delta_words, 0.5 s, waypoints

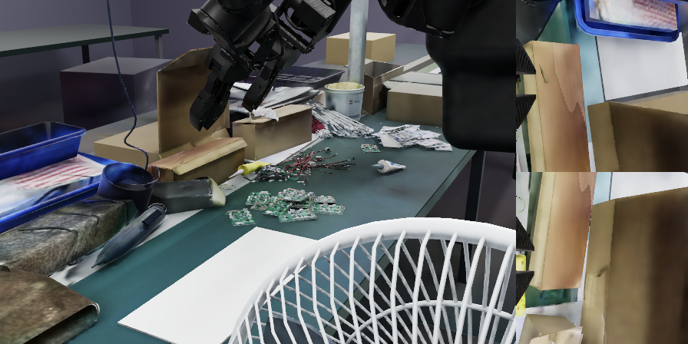R -13 286 1337, -46 84 30, 44 -8 90, 19. L -113 299 1216, -42 86 27, 61 4 79, 19. Camera 460, 0 32 95, 100 0 0

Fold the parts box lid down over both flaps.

done
